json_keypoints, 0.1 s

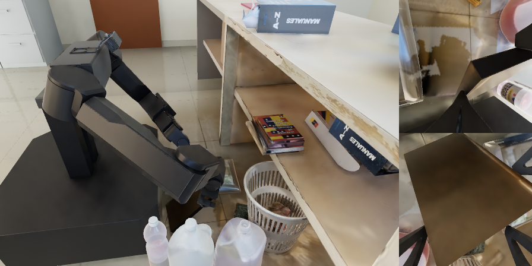R 379 -166 -203, -15 32 -93, 34 90 26, 100. L 330 -56 -216, 14 -44 -89, -5 -90 44, 0. Camera 252 -850 573, 12 82 -56, 99 -14 0
{"right": {"points": [397.3, -205.2, -90.6, 358.6, -220.6, -218.1, 399.5, -112.1, -187.1]}, "left": {"points": [312.6, -3.8, -109.9, 329.5, -65.4, -212.0, 330.4, -47.4, -220.8]}}

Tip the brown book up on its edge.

{"right": {"points": [391.7, -202.3, -83.1, 351.3, -214.7, -210.5, 391.5, -106.6, -177.2]}, "left": {"points": [299.0, -11.3, -103.7, 314.2, -76.8, -203.6, 315.6, -59.1, -213.0]}}
